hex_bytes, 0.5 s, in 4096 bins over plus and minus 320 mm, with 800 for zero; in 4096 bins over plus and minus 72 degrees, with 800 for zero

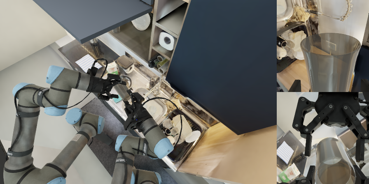R -59 601 300, -54 12 84, 42 -82 38, 56. L -84 598 329, 81 58 11, 49 -76 42, 87. Camera 1300, 0 88 47, 100 0 0

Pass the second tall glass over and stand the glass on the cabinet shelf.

850807801800800800D27800800800800800800000
